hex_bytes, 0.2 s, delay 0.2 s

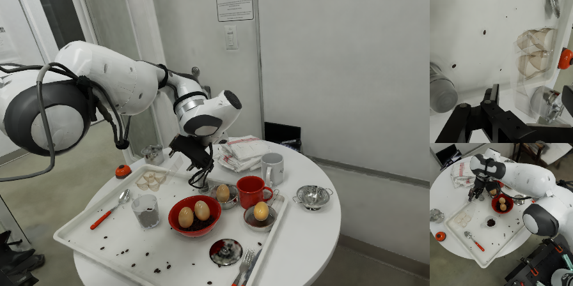R -193 491 823, -62 73 30, -70 -68 21, 70. Camera 620, -6 46 88, 99 13 0

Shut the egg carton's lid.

80680D84F8098087F62C6
